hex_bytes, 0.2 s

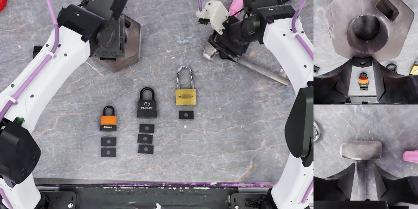R 194 824 289, -41 90 14, 44 6 89, 42. L -126 758 257, -4 95 31, 100 4 -1, 42. Camera 851, 0 99 15, 100 0 0

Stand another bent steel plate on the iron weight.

80180580080080080086D7FF7FB7FB7F67FF7F1A39
